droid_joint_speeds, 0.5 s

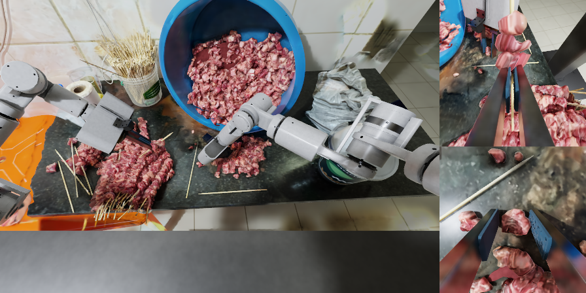R joints -33 105 25 -39 45 60 0, 494 43 16, 26 32 -91, 76 -65 -1, 36. L joints -125 -67 123 -91 -82 87 62, 431 216 167, -12 -74 -66, -98 17 -1, 3. Torso joints 224. Base. Head 0 56. Camera 61 2 710, 56 0 -83, 0 -100 0

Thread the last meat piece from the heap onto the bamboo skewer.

[0.00, 0.01, 0.01, 0.03, -0.01, -0.01, -0.01, 0.92, 0.00, 0.00, 0.00, 0.00, 0.00, 0.00, 0.00, 1.00, 0.000, 0.000, 0.000, -0.003, 0.00, 0.00]
